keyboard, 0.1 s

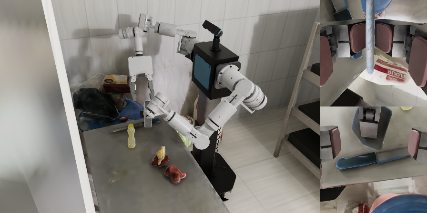R -111 1019 1579, 9 85 -53, -98 -1 -18, 101. L -93 1117 1536, -8 60 79, -1 -80 61, 16. Camera 1232, 0 56 83, 100 0 0

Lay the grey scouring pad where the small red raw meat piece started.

R> x1 L> d9 f11 s13 k3 e4 j1 x1
